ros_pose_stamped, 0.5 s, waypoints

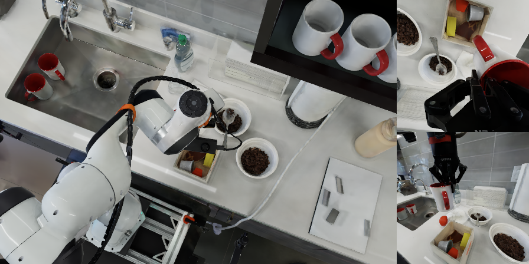R 335 -141 238, 15 7 -99, -27 96 3, 7. Camera -8 -307 1401, 27 12 -96, 41 -91 0
pose: {position: {x: 0.3350, y: -0.1410, z: 0.2378}, orientation: {x: -0.132, y: 0.988, z: 0.024, w: 0.078}}
gripper: {position: 0.0072}

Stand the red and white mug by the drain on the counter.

pose: {position: {x: 0.3119, y: -0.3658, z: 0.2374}, orientation: {x: -0.129, y: 0.989, z: 0.015, w: 0.065}}
gripper: {position: 0.0000}
